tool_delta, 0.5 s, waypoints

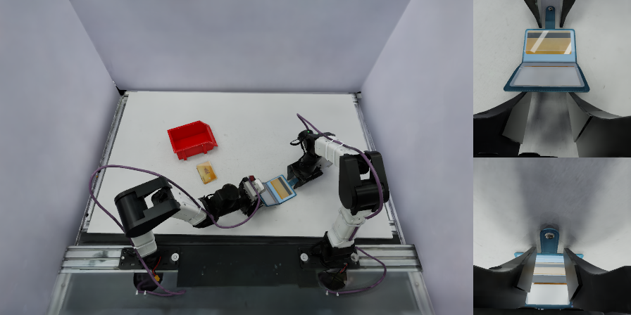R 225 934 448, -4 100 -3, 49 -1 -87, 40. L 79 902 369, 81 36 45, 48 0 -87, 50. Camera 946, 0 86 51, 100 0 0

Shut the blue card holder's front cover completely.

R506500499500504502499 L532499531500500500501
